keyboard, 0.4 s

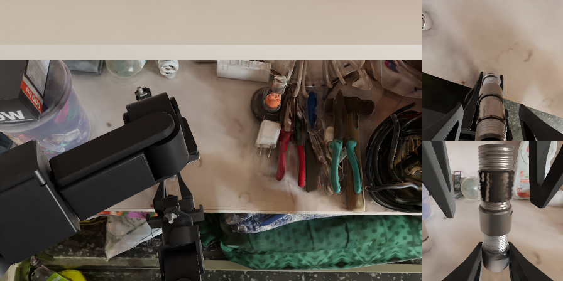R -91 680 257, -16 -1 99, 99 1 16, 25. L -89 620 255, 0 100 1, 93 0 36, 58. Camera 728, -2 90 44, 100 2 0

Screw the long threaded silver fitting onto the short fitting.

R> r2 w1 x25 L> r1 w2
